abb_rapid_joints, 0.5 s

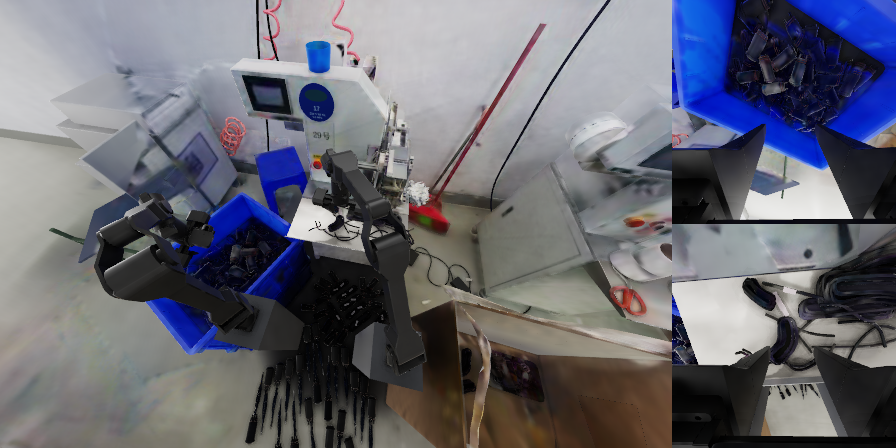R joints 32 132 123 -77 3 37, 394 11 81, 8 0 -100, -9 -100 0, 51. L joints 53 92 56 -42 0 140, 188 482 40, 13 16 -98, -99 -4 -14, 57. Camera -23 -58 664, 53 11 -84, 20 -98 0
T_ROB_R: MoveAbsJ [32.1,132.0,122.6,-76.9,2.6,37.3], vmax, fine, tool0;
T_ROB_R: g_MoveTo 50.5;
T_ROB_L: MoveAbsJ [53.4,92.0,56.4,-42.3,0.4,140.4], vmax, fine, tool0;
T_ROB_L: g_MoveTo 57.0;

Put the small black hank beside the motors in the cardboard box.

T_ROB_R: MoveAbsJ [32.1,133.2,111.1,-64.3,2.6,38.8], vmax, fine, tool0;
T_ROB_R: g_MoveTo 50.6;
T_ROB_L: g_MoveTo 57.8;
